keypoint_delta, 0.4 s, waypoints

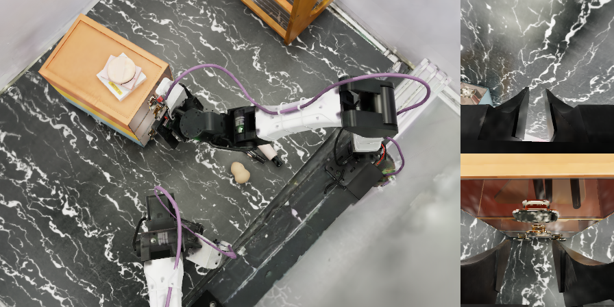R -150 1126 323, -79 42 44, 51 5 86, 63. L -139 1174 72, 11 98 14, -31 17 -94, 22. Camera 1264, 0 98 20, 100 0 0

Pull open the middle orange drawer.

R511515496509521500516512506 L500500500502499505499500496
